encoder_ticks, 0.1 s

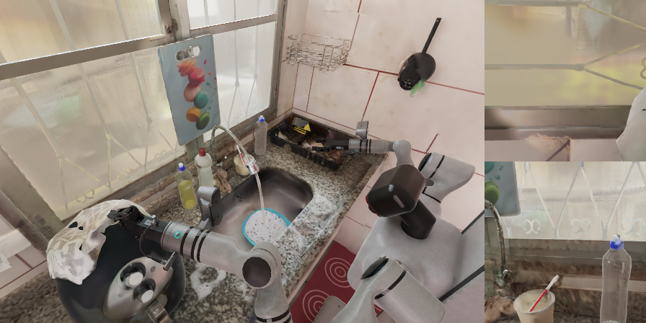R joints 2 111 -42 -122 -110 -77 150, 421 -327 195, 93 25 -27, 26 -97 -1, 64. L joints -15 -62 63 113 153 64 -133, 491 508 412, 93 37 -4, -4 -2 -100, 8. Camera 84 559 819, 52 -57 -63, -74 -67 0
2069,3306,1568,662,792,1171,3757,64,1882,1342,2760,3331,3787,2777,540,8

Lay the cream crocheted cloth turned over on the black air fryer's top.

2069,3306,1568,662,792,1171,3757,64,1915,1330,2744,3371,3789,2789,533,0
